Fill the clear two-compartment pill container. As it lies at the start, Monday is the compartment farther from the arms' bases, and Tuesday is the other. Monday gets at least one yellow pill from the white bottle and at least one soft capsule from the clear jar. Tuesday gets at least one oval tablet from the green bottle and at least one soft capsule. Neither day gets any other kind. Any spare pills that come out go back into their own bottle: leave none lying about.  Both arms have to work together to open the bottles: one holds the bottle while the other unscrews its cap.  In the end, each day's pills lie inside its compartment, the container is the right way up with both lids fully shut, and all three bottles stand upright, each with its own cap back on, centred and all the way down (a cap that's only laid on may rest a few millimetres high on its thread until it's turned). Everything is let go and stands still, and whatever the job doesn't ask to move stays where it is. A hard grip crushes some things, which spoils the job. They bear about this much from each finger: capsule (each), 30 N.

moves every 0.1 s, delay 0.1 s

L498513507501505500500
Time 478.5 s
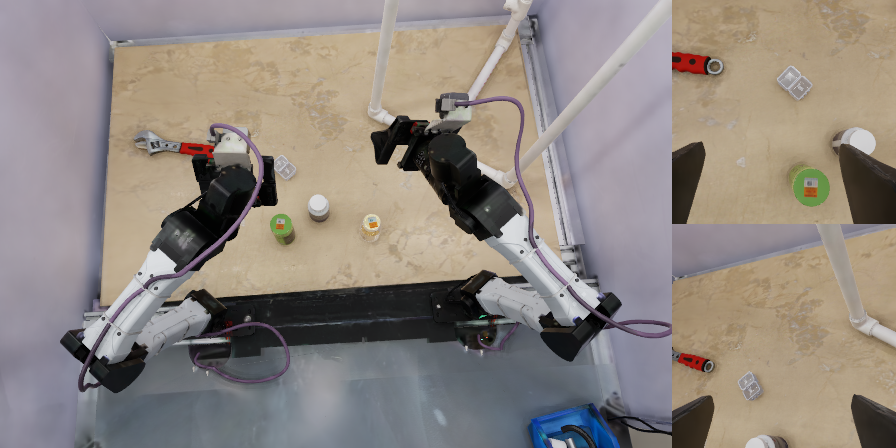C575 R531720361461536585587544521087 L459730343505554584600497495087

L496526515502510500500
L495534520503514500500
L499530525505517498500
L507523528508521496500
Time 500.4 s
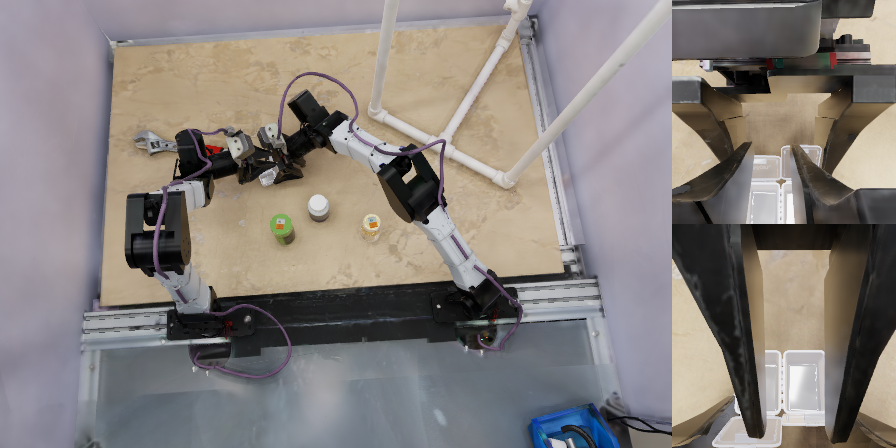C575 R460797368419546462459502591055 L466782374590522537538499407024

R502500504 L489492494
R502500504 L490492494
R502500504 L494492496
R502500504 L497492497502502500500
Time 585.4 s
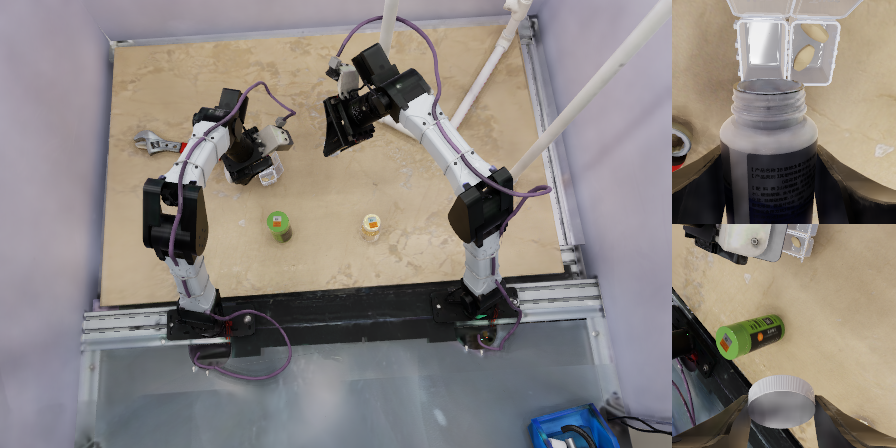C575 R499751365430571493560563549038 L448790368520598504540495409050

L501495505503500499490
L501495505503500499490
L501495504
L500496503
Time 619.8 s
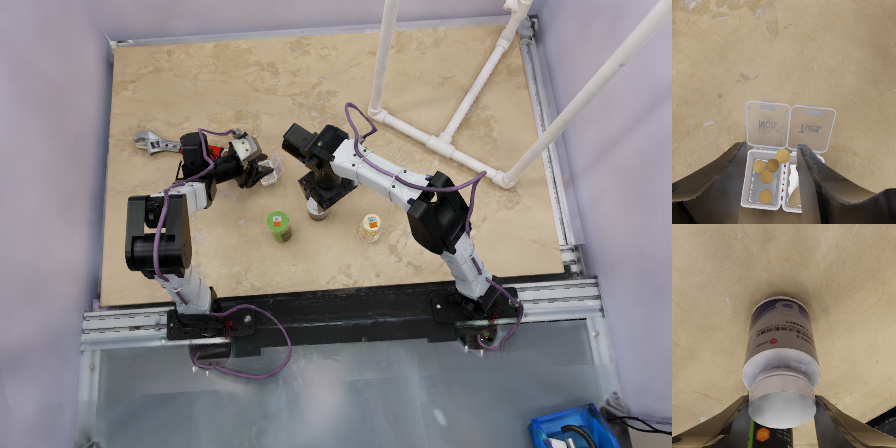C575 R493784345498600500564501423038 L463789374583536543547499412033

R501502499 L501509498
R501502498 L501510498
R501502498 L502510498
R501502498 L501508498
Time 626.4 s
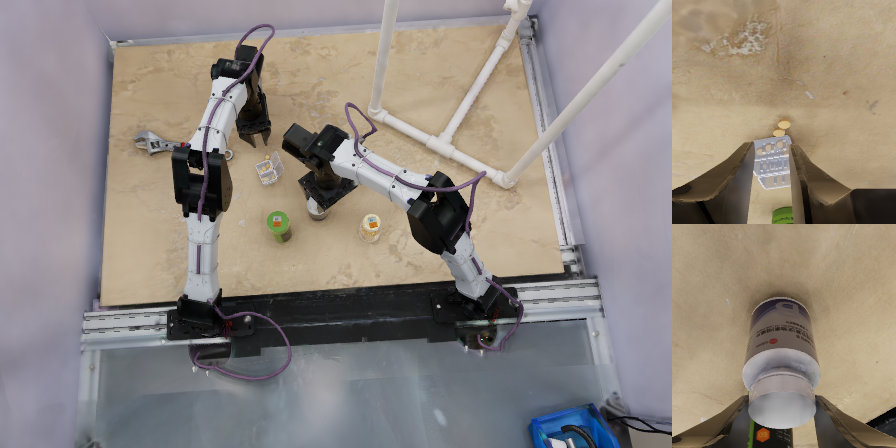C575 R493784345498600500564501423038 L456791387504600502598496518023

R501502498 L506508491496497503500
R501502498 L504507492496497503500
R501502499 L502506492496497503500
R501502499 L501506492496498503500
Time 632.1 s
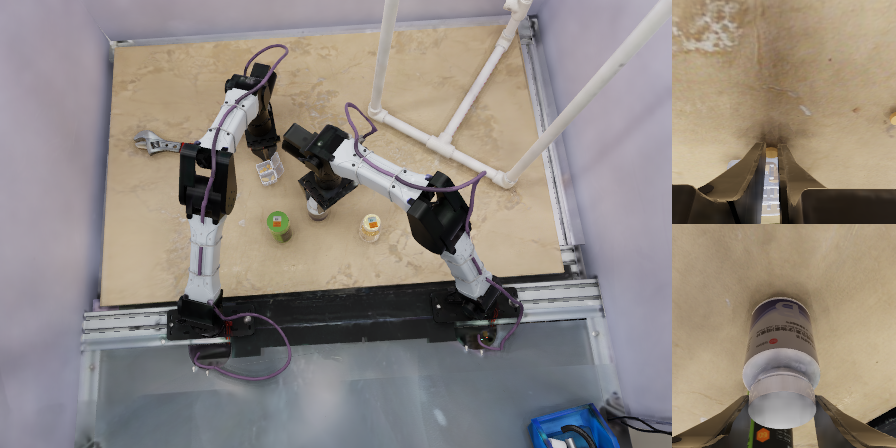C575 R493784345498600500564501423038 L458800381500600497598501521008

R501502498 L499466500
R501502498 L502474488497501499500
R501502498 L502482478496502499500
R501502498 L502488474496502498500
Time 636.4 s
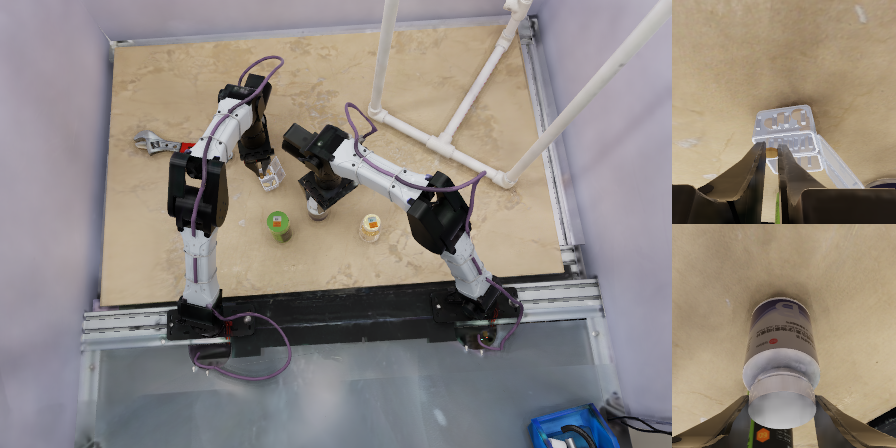C575 R493784345498600500564501423038 L456795369499600493598502520008

R501502499 L502496506504499499500
R501502498 L502495506504499499500
R501502498 L502496506504499499500
R501502498 L502496505503499499500
R501502498 L501496504503499500500
R501502498 L501495502
R501502498 L500495501
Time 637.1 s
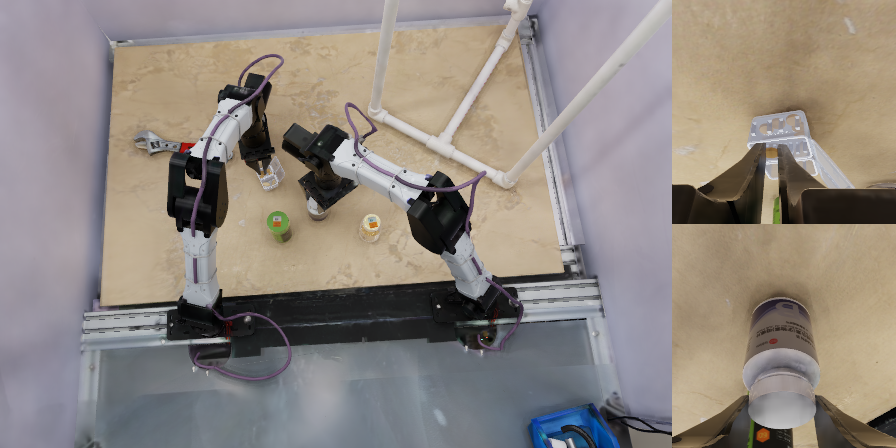C575 R493784345498600500564501423038 L456795371500600496598501520008

R501502498 L500496499
R501502498 L499498499
R501502498
R501502498
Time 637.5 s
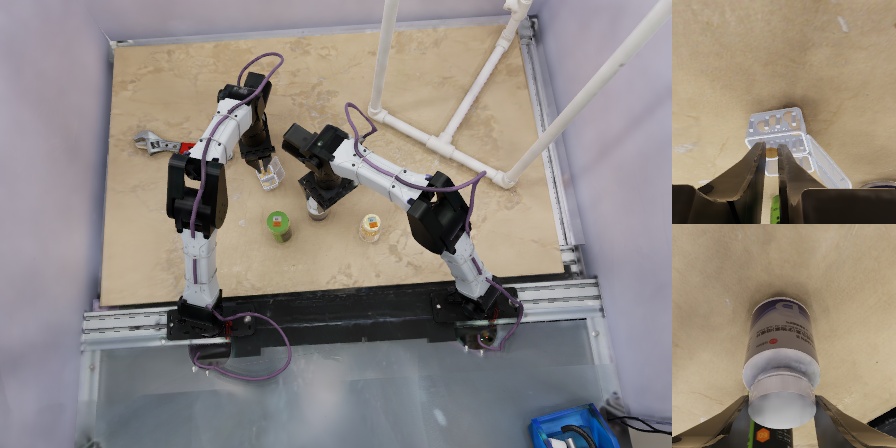C575 R493784345498600500564501423038 L457794371500600497598500521008

R501502498
R501502498
R501502498
R501502499499500500531 L500500499499500500514
R501502499499500500531 L500500499499500500510
R501502498499500500529 L500500500500500500507
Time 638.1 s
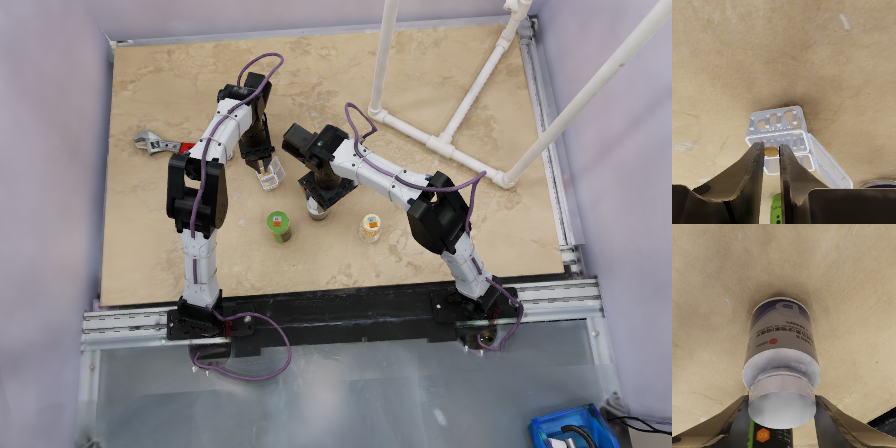C575 R495785344501600499564498423065 L457794370500600496598501521020

R494498500501500504500
R491495501501500506500
R491495502501500505500
R491495502501500505500
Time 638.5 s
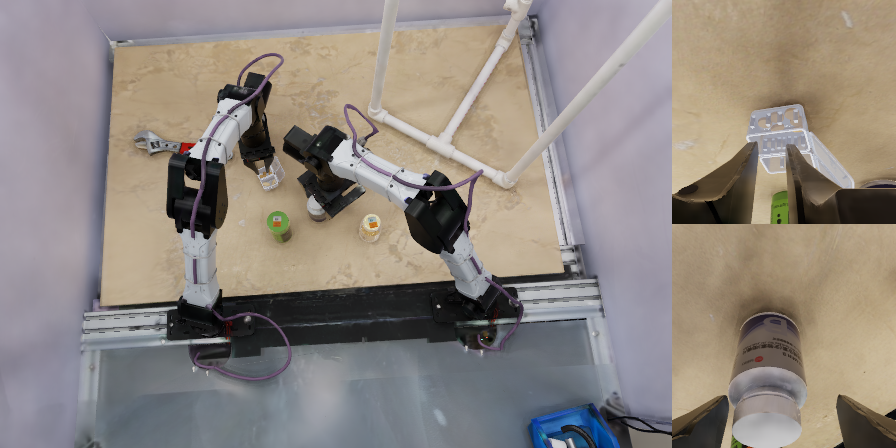C575 R495786344503600499564497423068 L457794370500600496598501521019

R491495502501500505500
R491495502501500505500
R492486502501500505500 L500491501
R492477502501500505500 L500482502
R492464502501500505500 L497479513502501499504
R491452502501500505500 L495478524503501499500
R499447497502501506500 L496487531504501500508
R511450489501501505500 L496500531502501501506
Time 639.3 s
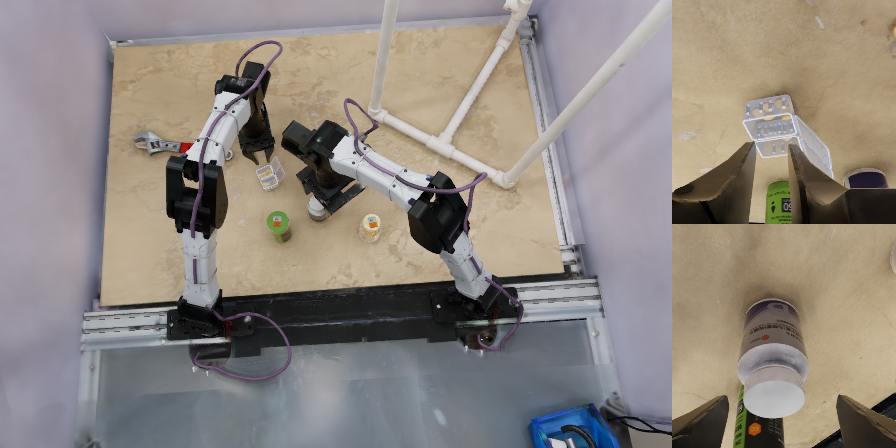C575 R494777345501600500564499423068 L458784378502600505598497521023

R517460486500502503500 L494514520498502503500
R524458483501503505500 L500520513497502503500
R527459483503503507500 L506519510499502504500
R533463480502504506500 L513517513502502504500
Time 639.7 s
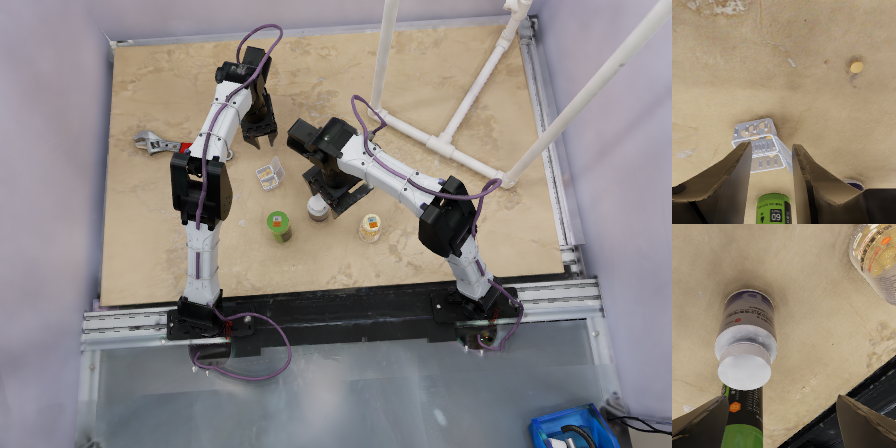C575 R501773340505600497564495423068 L459785384502600507598496521027

R535470485503505507500 L518517514504501504500
R535479489504505508500 L522519515505500504500
R534487491503505508500 L521519515505499504500
R518487498505504509500 L514518515504498503500
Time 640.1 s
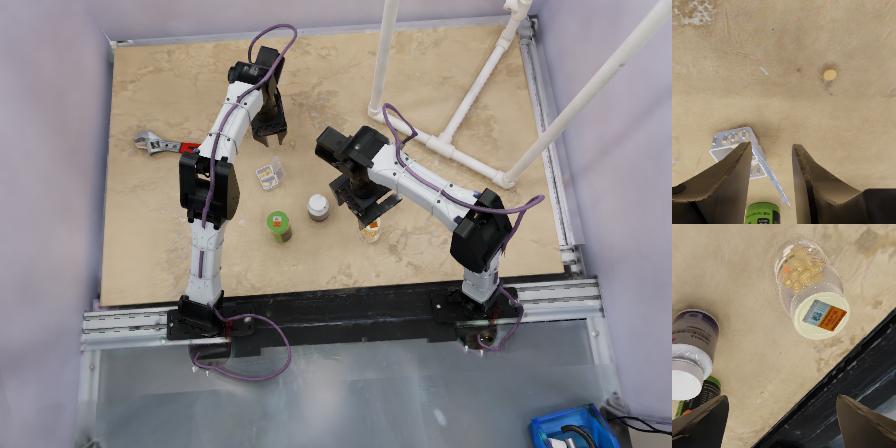C575 R516769333507600495561492421068 L465786386501600510598498519027

R507492503506502510500 L513518517505498503500
R501497505506501510500 L512518517505498503500
R501502504505501509500 L513519517505499504500
R500499506506501510500 L514518516505499503500
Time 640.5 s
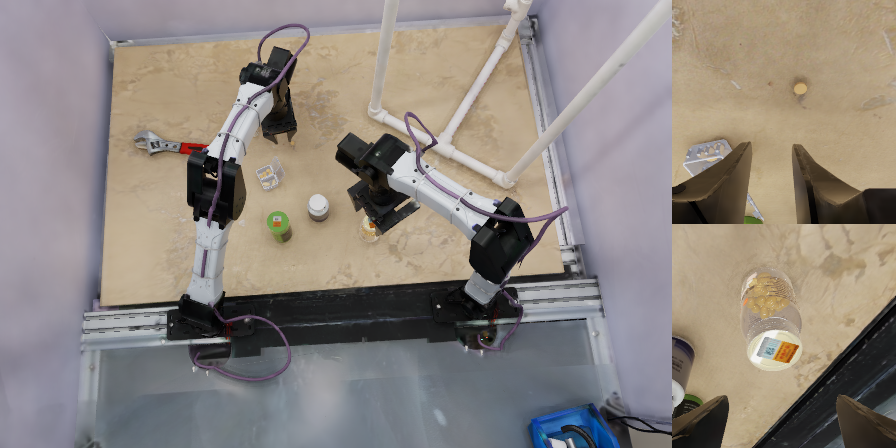C575 R525772330508600494558491419068 L471788389499599515598498519027

R494493508506500511500 L510517513504499503500
R491489509507500511500 L504519511503498503500
R487486509506500510500 L501521511502498503500
R487486508506500510500 L500523510502499503500
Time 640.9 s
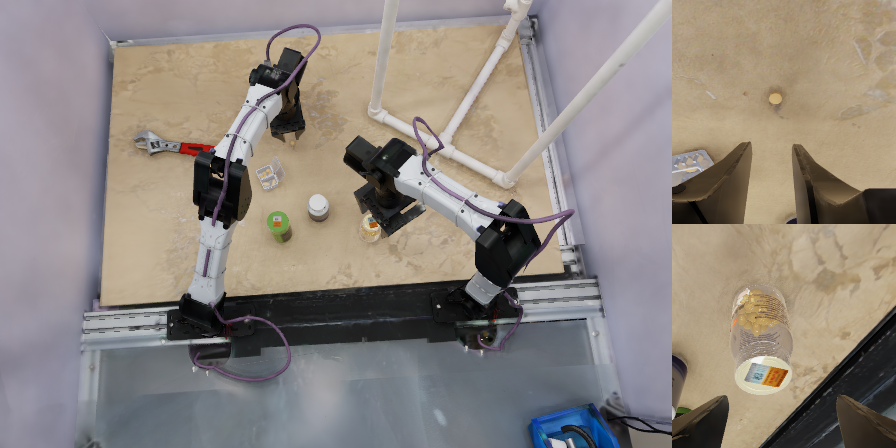C575 R526774330506600495558492419068 L474788390499598518598497519027

R488486507505500509500 L500526508501499503500
R488486507505500509500 L501527507501499503500
R490487506504500508500 L500528504500499503500
R492490504503500506500 L499526503499499503500
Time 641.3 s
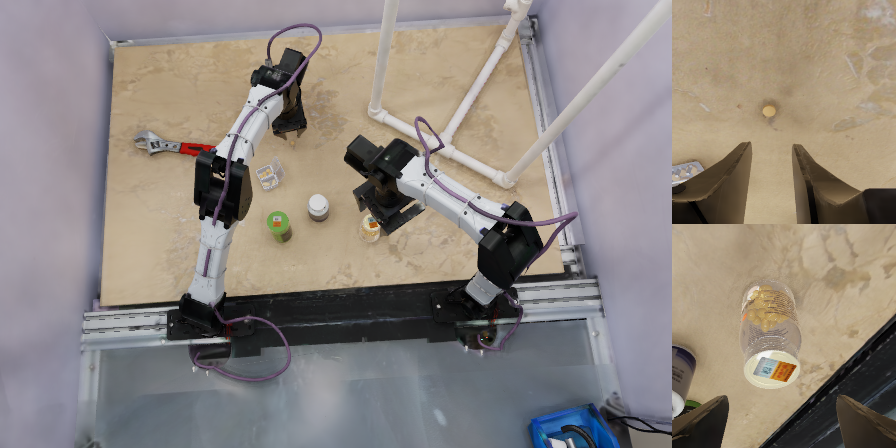C575 R525772332502600499559497419068 L475790392499598521598497519027

R494493503502500504500 L498524503498500503500
R495496503 L497521503498500503500
R497497502 L497521503498500503500
R498498502 L497518503499500503500
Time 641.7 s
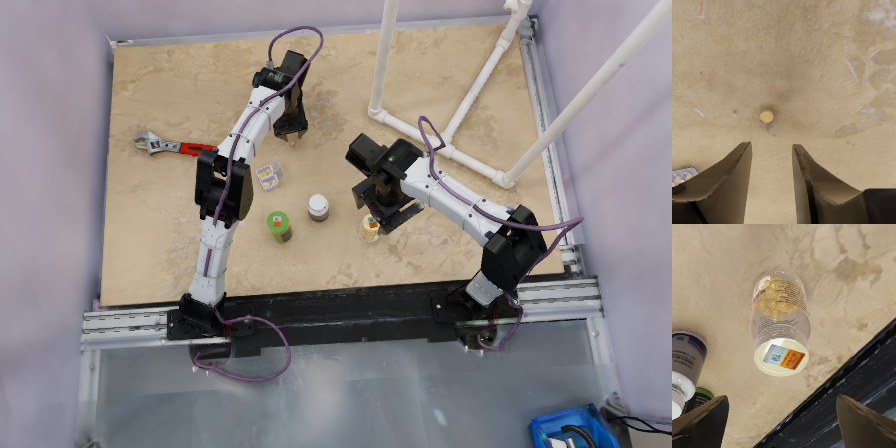C575 R524771332499600500558501419068 L475792392499598520598497519027

L497516503
L498514503
L498510502
L499505501
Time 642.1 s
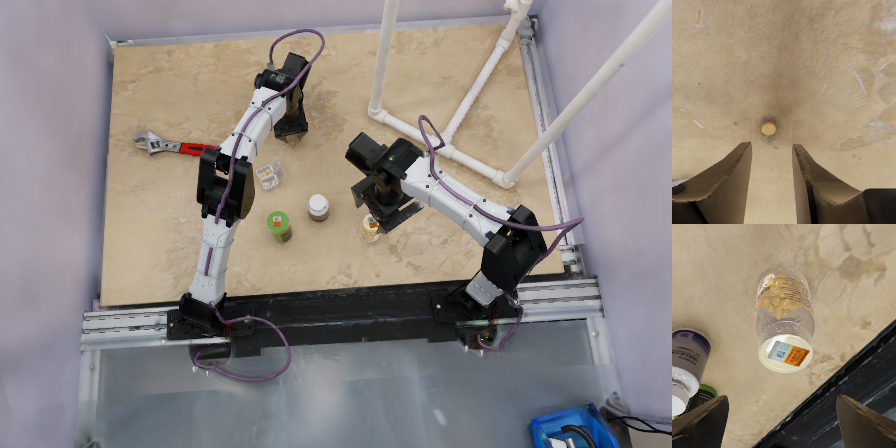C575 R524770332498600500559501419068 L475795392497598519598499520027

hold
hold
hold
hold
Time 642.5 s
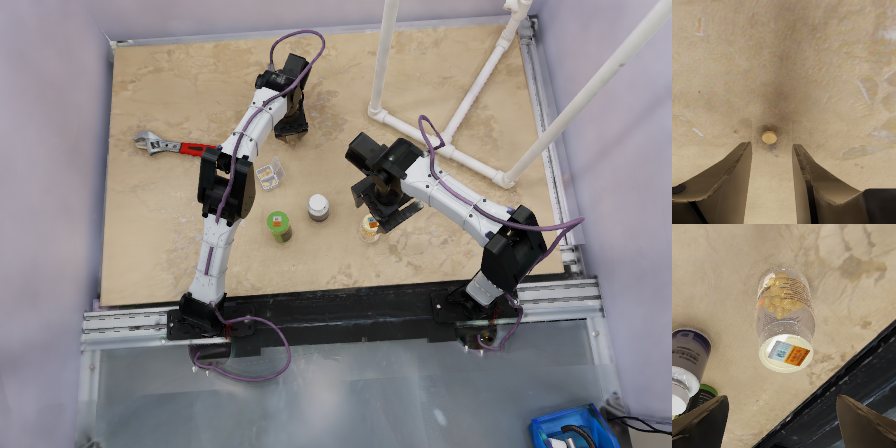C575 R523770332498600500559501419068 L475796393496598520598500520027

hold
L500502498
L499505498
L499507498
L499506499
L499505501
L499504501
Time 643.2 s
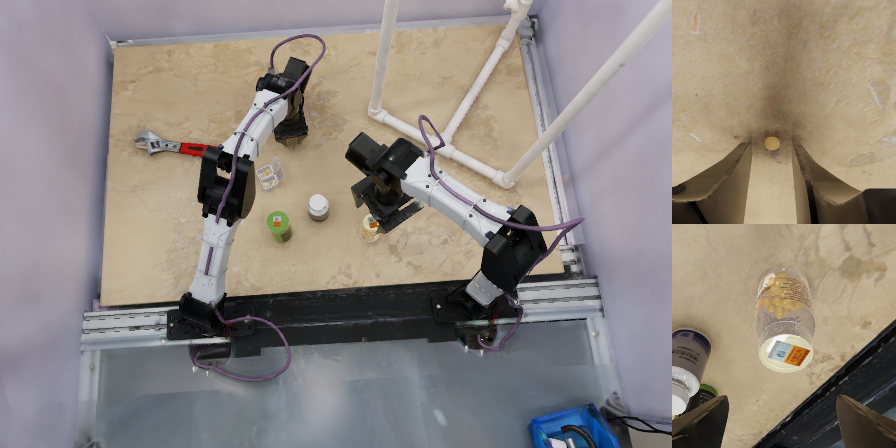C575 R523770332498600500559501419068 L474799392496598518598501520027

L499502502
hold
hold
hold
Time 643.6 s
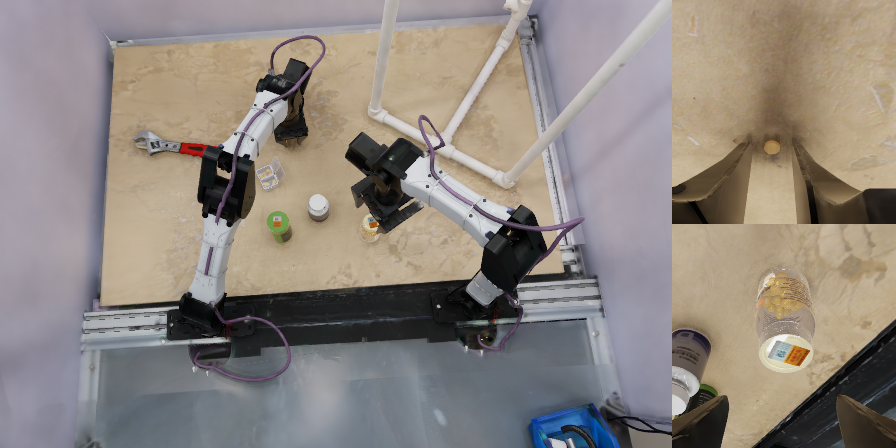C575 R523770332498600500559501419068 L474800391496598518598501520027

hold
hold
hold
hold
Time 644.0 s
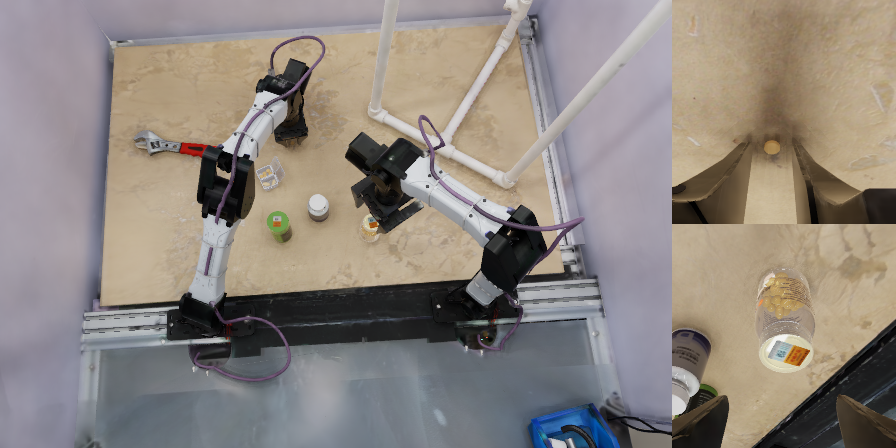C575 R523770332498600500559501419068 L474800391496598519598500520027

hold
L501501501500500500495
L501501500500500500495
L501501500500500500494
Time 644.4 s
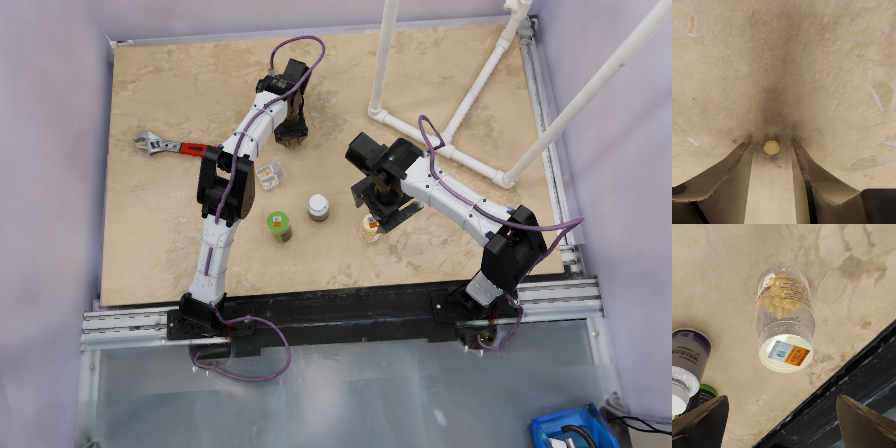C575 R523770332498600500559501419068 L474800392496598519598500520025

L499501499500500500494
L499501499500500500495
L498501499500500500494
L497491498499500501494
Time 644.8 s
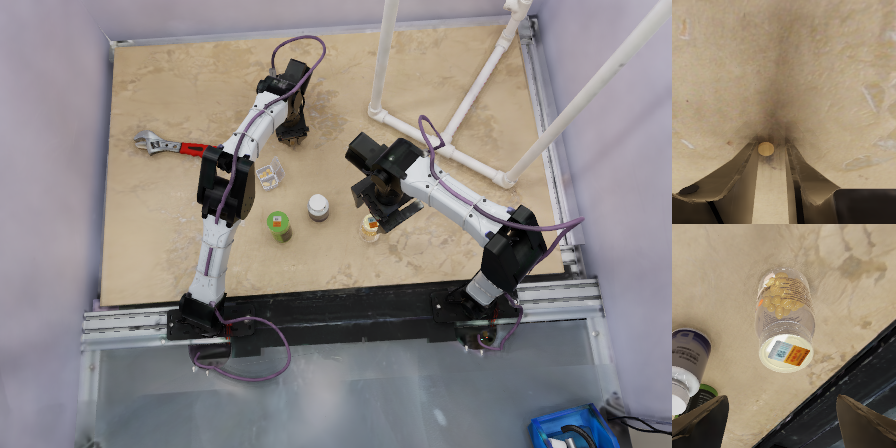C575 R523770332498600500559501419068 L475800392497598520598499519018

L497481498499500501494
L488475494499499501495
L481468491499500501495
L469468486500500500495
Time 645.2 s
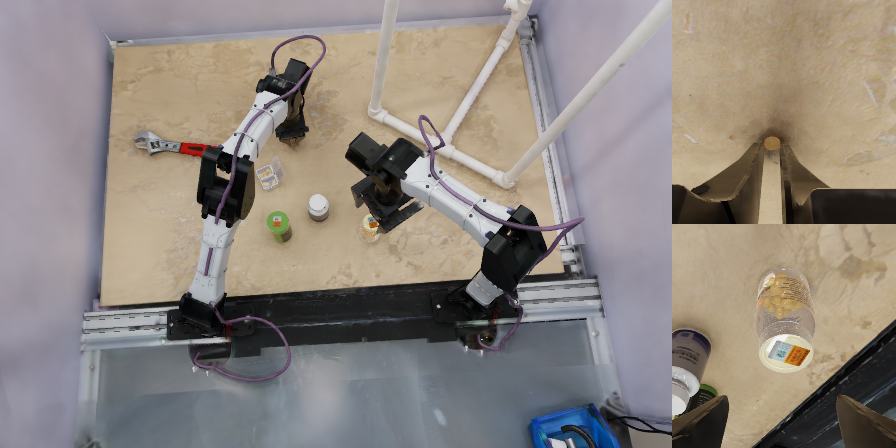C575 R523770332498600500559501419068 L474799391497598519598500519009

L460466482501500500495
L457466480502500499495
L460467486504500498500
L470473482505501498500
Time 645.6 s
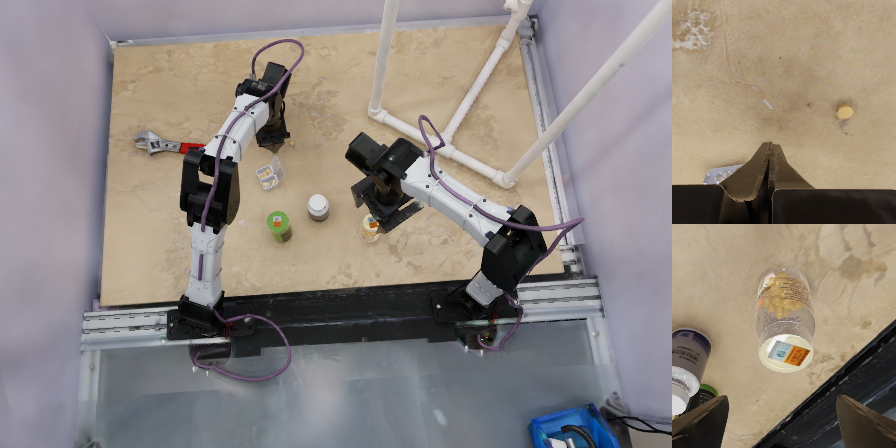C575 R523770332498600500559501419068 L460794384494599515598503521000

L480478479504502498500
L491481482504502497500
L500482487505502497507
L504484490505501497500
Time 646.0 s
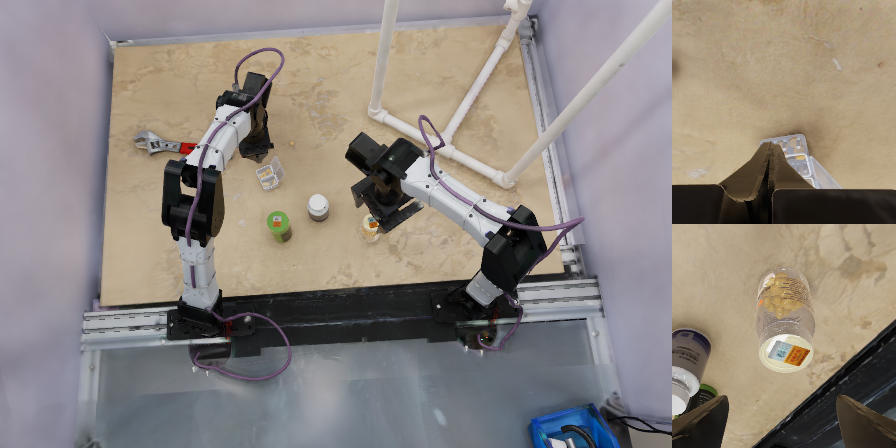C575 R523770332498600500559501419068 L454792376494598516598503520000

L506486488504501497500
L507485489504501497500
L507484493504500497500
L508486495504500497500
